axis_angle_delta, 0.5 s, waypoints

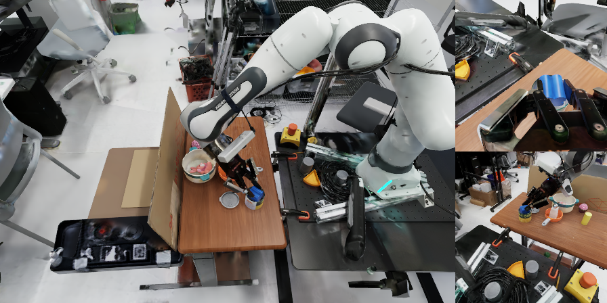R 459 113 74, -66 49 -57, 60 80 -1, 35. Camera 527 554 824, 3 -63 -78, -100 -5 0

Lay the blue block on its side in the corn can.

position: 0.3 0.0 -0.1; rotation: 0.76 -0.41 0.51 0.2; gripper: 0.0
